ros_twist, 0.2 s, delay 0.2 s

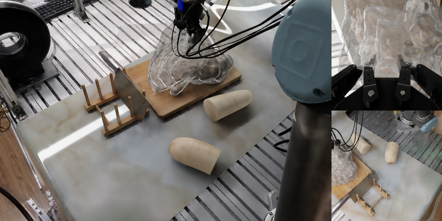R 632 -143 121, 0 0 -100, -98 21 1, 44. Camera 138 395 709, 44 -41 -80, -65 -76 3

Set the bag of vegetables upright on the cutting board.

twist: {linear: {x: 0.000, y: 0.000, z: 0.041}, angular: {x: 0.00, y: 0.00, z: 0.00}}
gripper: {position: 0.056}
